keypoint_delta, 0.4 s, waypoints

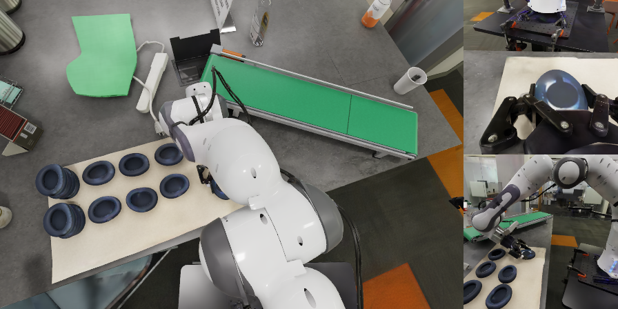R 50 800 148, 28 53 -80, -94 0 -33, 79. Camera 818, 9 94 32, 100 -9 0

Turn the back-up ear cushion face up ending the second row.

R503422484456539519532540543
